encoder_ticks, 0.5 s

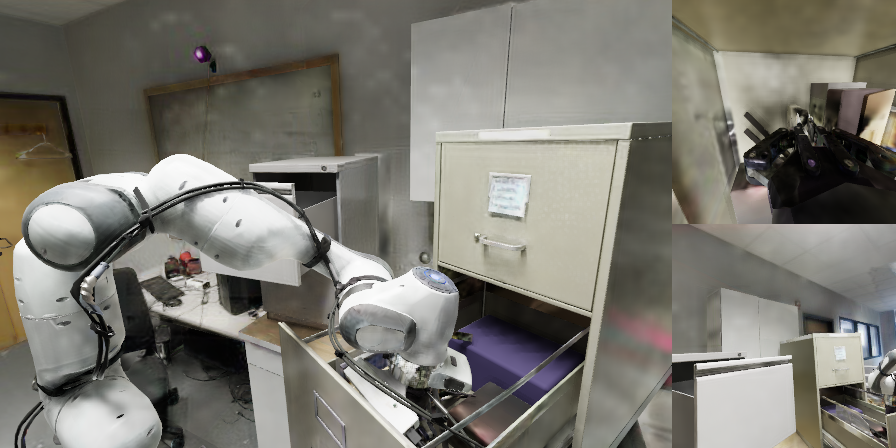R joints -3 0 -49 -129 10 122 -35, 326 -361 224, 4 19 -98, 38 91 19, 16. Camera -150 -576 768, 80 55 -25, 56 -83 -4
2013,2051,1494,580,2158,3434,1654,16

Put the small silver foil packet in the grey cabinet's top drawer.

1996,1832,1612,647,1934,3273,1877,0
